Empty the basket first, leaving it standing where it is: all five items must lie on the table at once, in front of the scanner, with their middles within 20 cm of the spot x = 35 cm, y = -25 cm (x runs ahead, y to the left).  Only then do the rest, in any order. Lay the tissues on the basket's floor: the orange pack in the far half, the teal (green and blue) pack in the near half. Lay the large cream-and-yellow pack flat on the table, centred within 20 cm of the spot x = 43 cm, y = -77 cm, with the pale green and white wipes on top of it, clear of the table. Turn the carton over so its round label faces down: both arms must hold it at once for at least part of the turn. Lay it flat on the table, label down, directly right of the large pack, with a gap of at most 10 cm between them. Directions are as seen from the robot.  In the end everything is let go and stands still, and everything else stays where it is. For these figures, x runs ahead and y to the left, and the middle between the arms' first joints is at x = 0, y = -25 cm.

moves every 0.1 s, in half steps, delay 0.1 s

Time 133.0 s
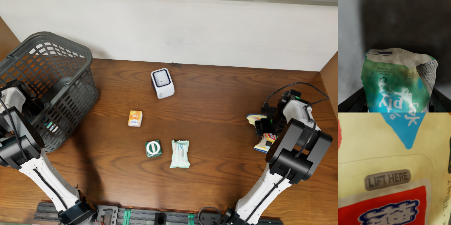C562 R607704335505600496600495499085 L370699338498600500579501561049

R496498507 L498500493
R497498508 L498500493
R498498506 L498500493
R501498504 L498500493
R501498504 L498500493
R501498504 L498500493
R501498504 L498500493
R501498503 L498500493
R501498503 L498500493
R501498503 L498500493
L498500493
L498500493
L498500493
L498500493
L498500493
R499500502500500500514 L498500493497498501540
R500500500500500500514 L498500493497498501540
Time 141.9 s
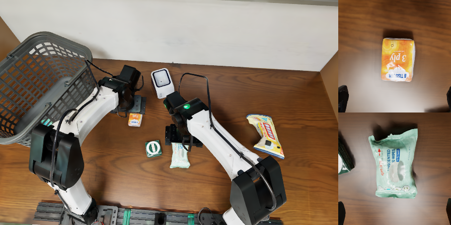C562 R513679314497600500600503496087 L460680349498595530600502501086

R505532491492500493500 L499526491495504503500
R505530491492500493500 L499522491
R505532491492500493500 L499520491
R505532491492500493500 L499520491
R504526493493500496500 L499520491
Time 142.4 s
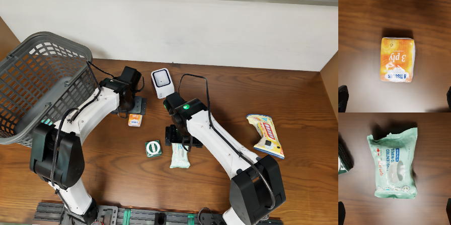C562 R513681313498600499600502496087 L460681349497595530600503500086

R503514497 L500514494
L501508496
hold
hold
hold
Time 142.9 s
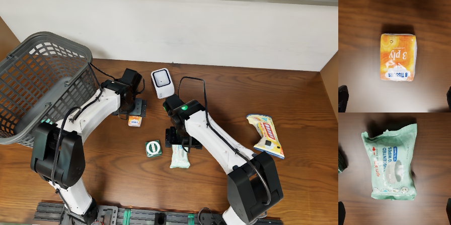C562 R513683313499600496600501496087 L460683348497596528600504499086

hold
R496530501500498500500 L501528504
R493560502500496500500 L502556507
R496562494499494497500 L499562502496502501500
R499562491497494497500 L498566499494502500500
R497552497 L498554506
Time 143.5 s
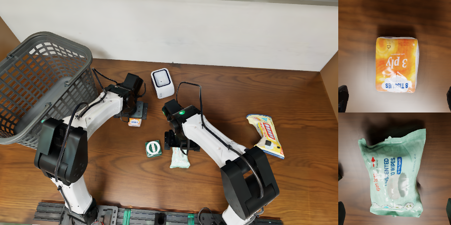C562 R512692313498600497600501497087 L461691349497596529600504498086

R499550497 L498550506
R501542496 L497544501
R501534496 L499536502
R501528498 L499528502
R501522498 L499524504
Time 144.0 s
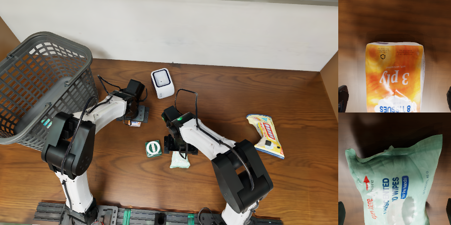C562 R512702313498600497600501498087 L461701351497596529600504497086

R501518498 L497520501
R501516498 L497518501
R500516500 L497518501
R501512498 L499516502
R501510498499496497500 L497514501
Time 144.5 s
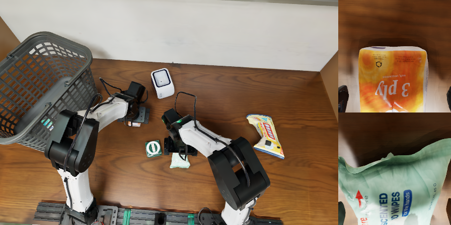C562 R512706313499600497600501498087 L461704351497596529600504497086

R500508500 L497510501
R500506500 L497508501
R499504502 L498506499
R499502502502496501493 L496506499498500499493
R500500500502496501493 L498504499498500499493
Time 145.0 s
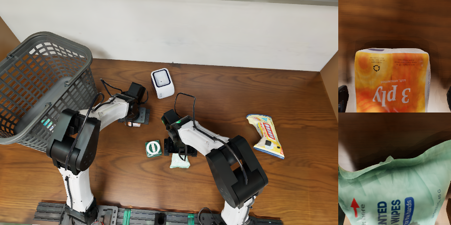C562 R512707313499600496600501498087 L461706352497596529600504497086

R500500500500496500486 L497504501498500499486
R500498500500496500486 L497502501499500497486
R499498502500496500486 L497502501499500497486
R499498502500498500486 L497500501501498498486
R499498502500498500486 L497500501501498498486
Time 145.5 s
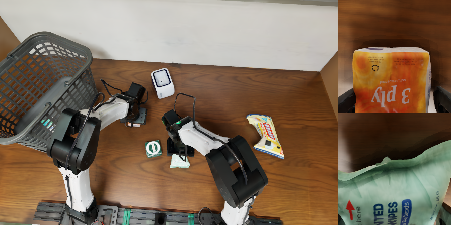C562 R512708313499600496600501499063 L461706351497596528600504496060

R499498502500500500486 L497500501501498498486
R499498502500500500486 L496500499500498500486
R497498501502500501493 L496500499500498500486
R497498503502500501493 L496500499500498500486
R499498502500502500493 L496500499500498500493
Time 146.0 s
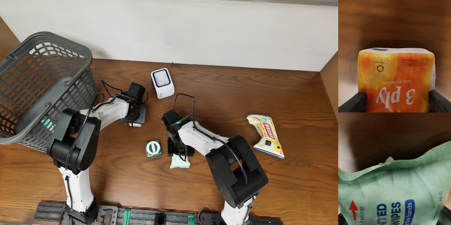C562 R512708313499600496600501500059 L462706351499596528600503496046

L496500499500498500493
R497498501 L496500499499498502493
R497498503
hold
hold
R499498504
R499498504
R499498504
R497498503
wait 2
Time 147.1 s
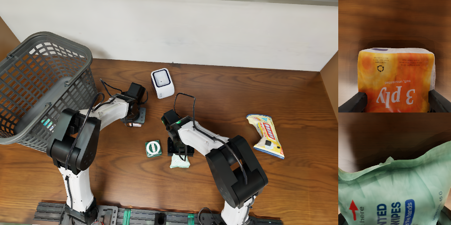C562 R512708313499600497600501499059 L462706351499596528600502496046

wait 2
R504476501505498504490 L497458503509502499490
R506452502510498508490 L496418505516502495490
R511442506511498510490 L494390511516502495490
R514434509513498513490 L502372526517504493490
R516442508509496511490 L506372538515506494490
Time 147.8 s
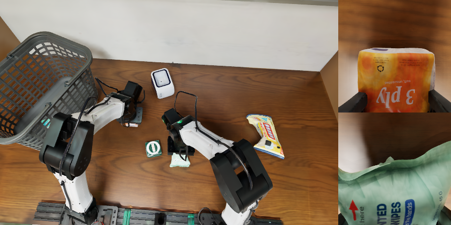C562 R511704313497600499600502500059 L459701349497596528600504498046

R517458506506498508490 L513394544517508493490
R524462510503496509490 L510390546520510492490
R533460515501496509490 L503384541517510493490
R540456520501496509490 L499370546518510491490
R527460520505496510490 L506388546520510490490
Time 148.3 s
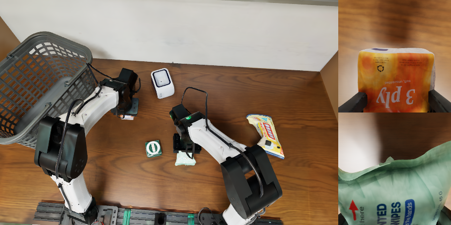C562 R517698314496600497600504499059 L455686351495597525600506499046

R528460518505494510490 L505390542520510490490
R533460515503494509490 L502390532516510490490
R540458520501496509490 L498378539518510491490
R530462518505496510490 L504400537518510491490
R530464518506494508490 L502408532518510491490
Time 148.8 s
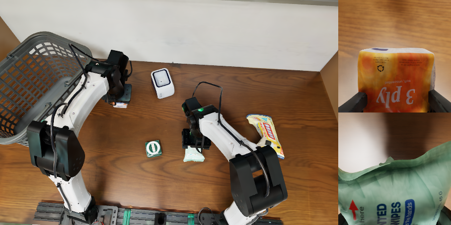C562 R525694316495600495600505499059 L450669356494595529600506499046

R535464514504494508490 L496412526513508492490
R543462516504496508490 L488402530515508492490
R532468517506496508490 L498422531515508492490
R533468515506496508490 L496428526515508492490
R538468513504496508490 L489426520515508492490
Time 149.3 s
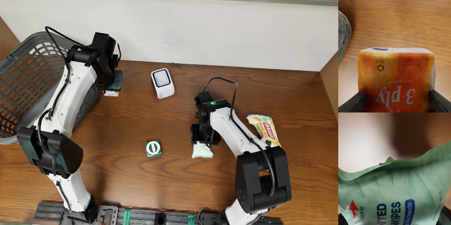C562 R533691319494600493600506499059 L445654359494594534600506501045

R546468513504498508490 L479412520517506493490
R534474513504496508490 L489424520517508493490
R534474511504496508490 L487430519519508494490
R537476510504496508490 L480432515518506496490
R546476513502498507490 L466422514521504494490
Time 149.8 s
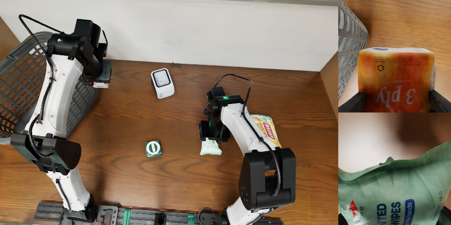C562 R541687321492599492600507498059 L437642360492592539600507504045

R535480509502496507490 L479434514521506494490
R534484511502496507490 L472444514520506496490
R539488509500496506490 L465446511518506497490
R547488509498498506490 L449434513524504497490
R535490508 L466442514522506497490
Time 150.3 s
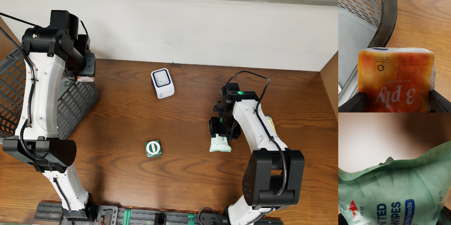C562 R549684323491599492600509497059 L426633360489589545599508510045

R535490508501496504490 L466454514520506498490
R540490507500498506490 L460448518522508499490
R552488509 L441446518525506502490
R539492509 L460454518521508501490
R535492508501496504490 L461472521516510501490
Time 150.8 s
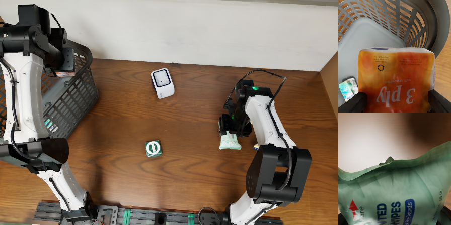C562 R557682324490599491599509495059 L413628361484585550598509516045

R540492507498496506490 L458478526516512501490
R550490508 L440486529516512501490
R540494507 L460490525513514500490
R538494506503498505490 L472512528506518500490
R542494506 L476530534503522499490
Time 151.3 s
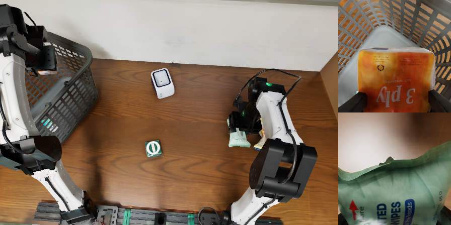C562 R566681326489599490599510495059 L397627362480582553597511520045

R553494507 L465548535498522499490
R541496503 L478542528497520497490
R539496502499498504490 L486548529497522497490
R543496504 L490552530499526497490
R554498508 L485564531497526497490
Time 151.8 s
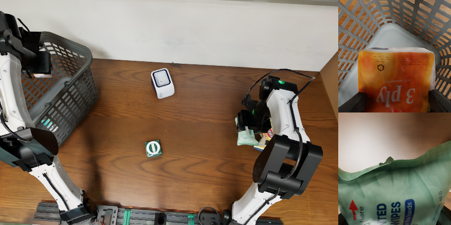C562 R574679328488599490599511494059 L388637365482584551598513514045

R543498504 L492554525495524496490
R542500501501498504490 L496558526495526496490
R546500502 L497560528497528495490
R556502504 L492570529497530495490
R542502501 L498558525497526495490
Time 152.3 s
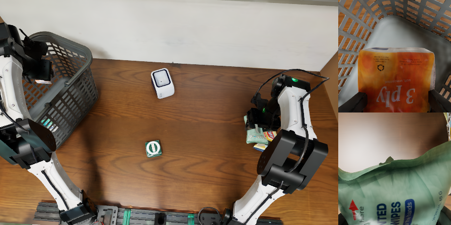C562 R583679329487599489599512493059 L382650367486588546599513505045

R540504501501496504490 L501560523497528495490
R544504502500496506490 L503562524499530496490
R554506503500496506490 L498574525497532495490
R544506500500498506490 L504562520498528493490
R540506499500496506490 L506564521500530494490
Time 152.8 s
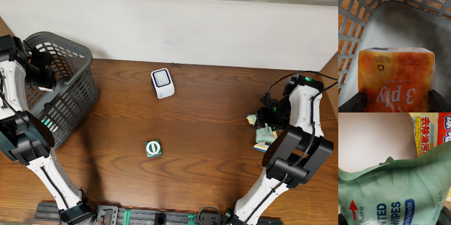C562 R592680330485598488599514492059 L378665368491591540599513494045

R542506501500496506490 L505566523502532494490
R550510502500496506490 L504576520500534494490
R540510499500496506490 L509564518500528494490
R528516497500496506490 L511566518502530494490
R520518498502496507490 L514562521504532495490
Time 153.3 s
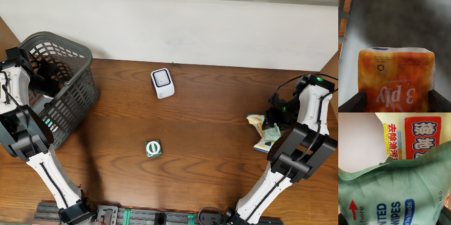C562 R600682331483598487598516493059 L375679368496593536598511481045

R517520499503496505490 L513566519503532492490
R517520499 L514564515501530492490
R513514498 L516542516504524493490
R509516497 L517530518508518494490
R508520496500500506490 L518524521511514493490
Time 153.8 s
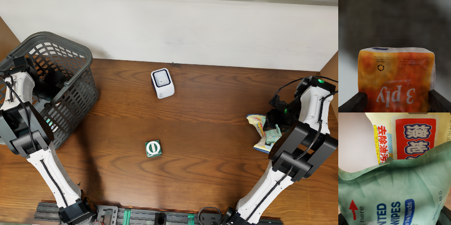C562 R602685331483598486598517494059 L374691368500595532595510470045

R504524493500500506490 L519524519509512492490
R504526493498500506490 L520522517509510492490
R503522492500500506490 L517522518509510492490
R500524487497500508490 L518522516507510492490
R498526487497500508490 L519518519507510492490
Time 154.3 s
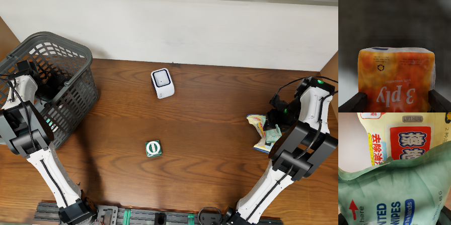C562 R603686332483598488599516495059 L374696368501594533594510468045

R499528485497500508490 L519520519507510492490
R499526485496500507490 L517518518509510492490
R499522485496500507490 L517512518509510492490
R499518485497500508490 L520506517509510492490
R499516485497500508490 L519504519509508492490
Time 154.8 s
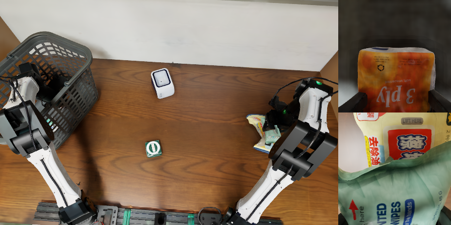C562 R603688332483598487599516495059 L374698368501595533594510468045

R499516485497500508490 L517502518509508492490
R499516485497500508490 L517500518509508492490
R497512489498500506490 L516500516506508494490
R497506495 L513502511504506495490
R496504499 L509500509
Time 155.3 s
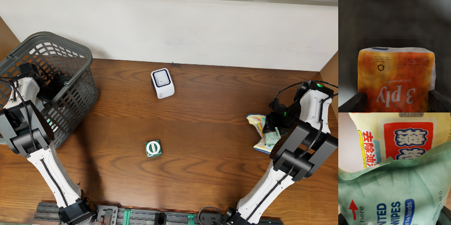C562 R604690330481597486598518495059 L375699369504594535594509466045

L506498508
L502498507
L501498504
L501498504
L499498504
L499498504
L499496504
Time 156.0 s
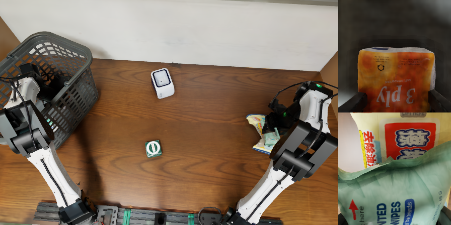C562 R603690330480597486598519495059 L376699370505593535593508465045

L499498504
L497498501
hold
hold
R500500500500500500534 L498498499499500502540
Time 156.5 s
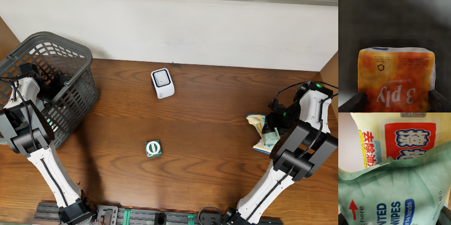C562 R603690330480597486598519495059 L376699370506593536593508465045

R500500500500500500534 L498498499500500500540
R500500500500500500520 L498498499500500500534
L498494499501500503512
L499494502501500503505
L498494499
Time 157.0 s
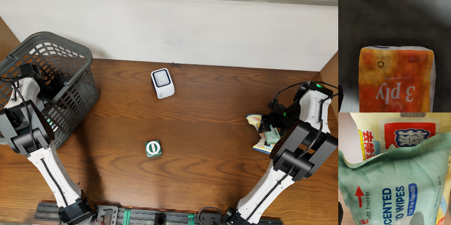C562 R603690330480597486598519495091 L376700370506593536593508465095

L498494499
L498494499
R502486501503500499500 L497472495505500504500
R504472501506500496500 L496450492509500505500
R505460504510502495500 L496422486513498506500
R506448506515502492500 L499396485517496506500
R506442508517502493500 L498382487518492504500
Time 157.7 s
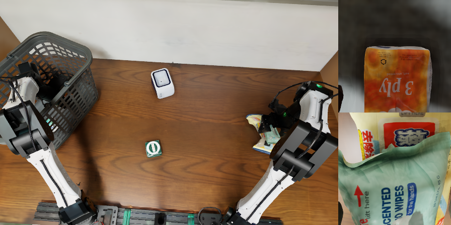C562 R603690330480597486598519495091 L376695370504592539593510465095

R504434508518502491500 L496386486515486501500
R502434507519502494500 L497394482510482495500
R502442507517502493500 L494412492509484497500
R498442506518502496500 L494400498515484499500
R494442506518504497500 L496388499517484499500
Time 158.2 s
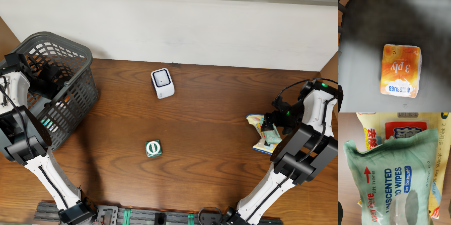C562 R604685331482598491598518494091 L376679369501590543595513472095

R490440505521506501500 L499374497520482498500
R491446503519506500500 L498388499519484500500
R488446504518506502500 L503388499519484500493
R485446506520508504500 L508390496518484497493
R484444505522510505500 L512384496518484497486
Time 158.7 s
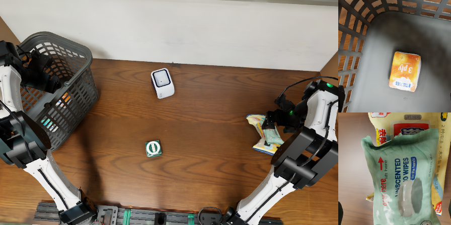C562 R603681331479598498598521494091 L376664369497587550597514481090

R486448504520510504500 L512396496517488499486
R479448506522510505500 L519394494519488500492
R471448505521510507500 L528392490517488499500
R465448505520510509500 L537386489517488499500
R472450508519508506500 L532398492516490501500
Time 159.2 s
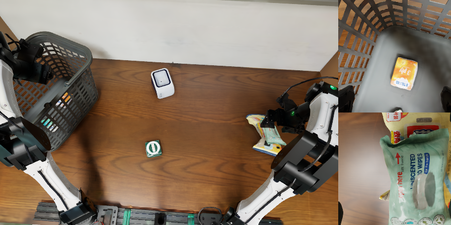C562 R600677331474596506596526490091 L377649369494583555599514490076

R470450507519508506500 L542406487514490503500
R466452508520510509500 L553416480509490503500
R460448506520510509500 L564414477507492504500
R466450506519508506500 L551422479509492505500
R462450506518508508500 L552430477507492504500
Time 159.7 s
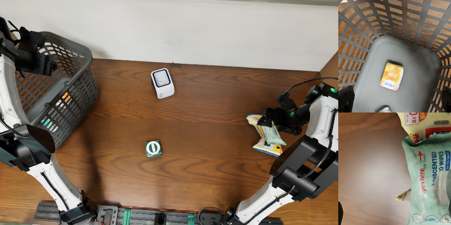C562 R595674331469594515594533488091 L388636369493581559599514493076

R457452509520508511500 L561442470503494505500
R451452507519508513500 L575446470501496504500
R460454508518506508500 L559450473503496505500
R455454508518506510500 L558456471500498506500
R449454508518506510500 L563466468497498508500
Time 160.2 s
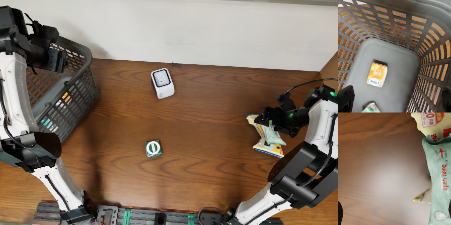C562 R590671331464590523591540485091 L402630366493582557599514491076

R443452506519506513500 L576470466496500507500
R452454505518504510500 L561472470498500506500
R452454505517504512500 L555480468496500507500
R449456506517504512500 L558490465493502508500
R443454506518504515500 L570496462491506509500
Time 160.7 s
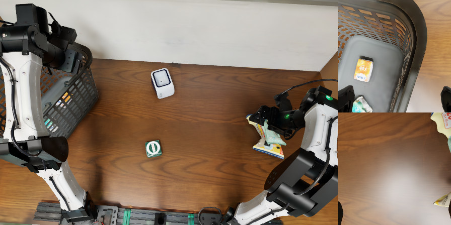C562 R583668332459586530587547484091 L416629363494584553598516485076

R451454507515504511500 L556496464491504508500
R465458505512502508500 L552508463489504507500
R475466504511502504500 L553518461487506508500
R482472503510500501500 L565524456484510510500
R483470501508500501500 L551516462487508508500
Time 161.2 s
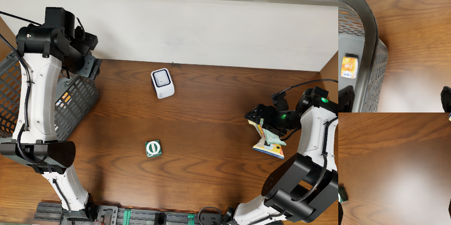C562 R579666332455582534584552484091 L431631359495588547595518476076

R485470501509498499500 L547520461487508508500
R485470501509498499500 L547526459487510508500
R487474502507498498500 L558536454482514509500
R491484501 L544524462487510508500
R496494501 L541524459489510509500
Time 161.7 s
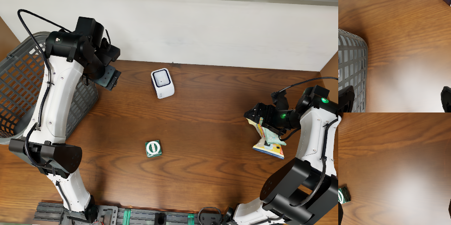C562 R577663333455581537584552486091 L445638354497592538591518463076

L542532457486512510500
L554540453484518511500
L540528463488514511500
L537530459488514511500
L538536456485516512500
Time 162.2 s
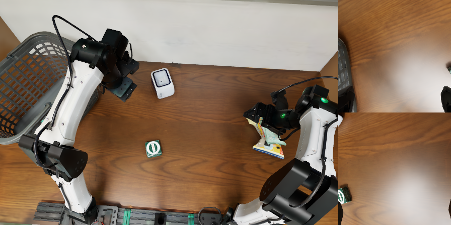C562 R576663333455581537584553486091 L456645348498595530585517451076

L548546451483520513500
L534532461488516511500
L530538459487518513500
L533544456485520514500
L544552451482524515500
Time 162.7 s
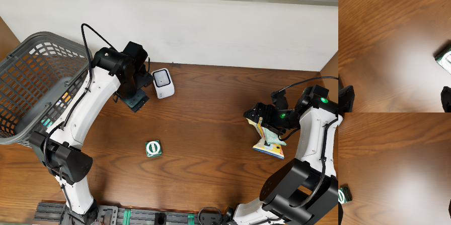C562 R576663333455581537584553486091 L466652340496598521577516439076

L528538465488518511500
L525548464485520514500
L528558459482524515500
L536566455480528516500
L540572450479530518500
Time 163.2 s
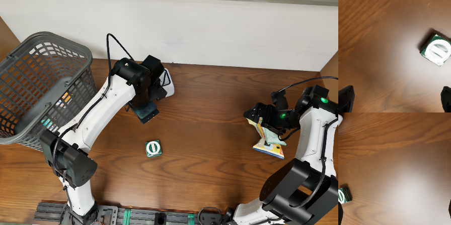C562 R576663333455581537584553486091 L475659333494599514567514427075

L536574449479532520500
L528566454479530518500
L522564459481530519500
L515562463482528517500
L512558464482526517500
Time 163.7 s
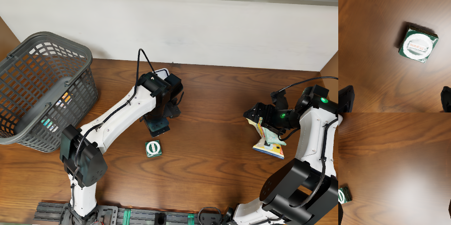C562 R576663333455581537584553486091 L484669324488599504550510414075

L506550470484522516500
L500546475487520515500
L494542479487520515500
L493540483489518513500
L490538484489516513500
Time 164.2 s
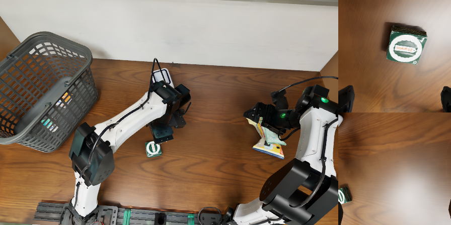C562 R576662333455581537584553486091 L487676320483599499539506408075

L490534484491516514500
L490534486491516514500
L490534486491514514500
L488532485492512512500
L487526487492510510500
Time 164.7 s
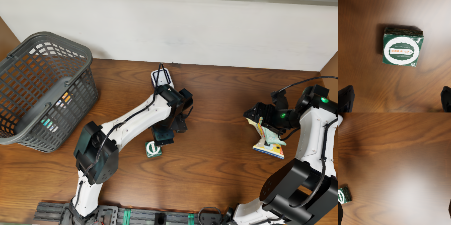C562 R576662333455581537584553486091 L487680319480598497532503405075

L487522489494508511500
L488518492495506509500
L488518492495504509500
L488518492495504509500
L488518492495504509500
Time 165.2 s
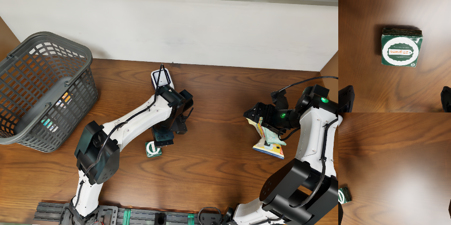C562 R576662333455581537584552486091 L487681319480598496530502404075

L490516492497504509500
L493508496498502506500
L497502497
hold
hold
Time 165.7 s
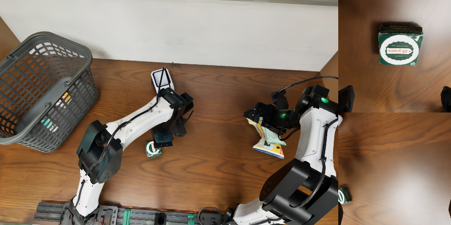C562 R576662333455581537584552486091 L486683318476597495528502404075

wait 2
L495530496
L491558495500502500500
L490554492
L489548494
L492546497
L489546494
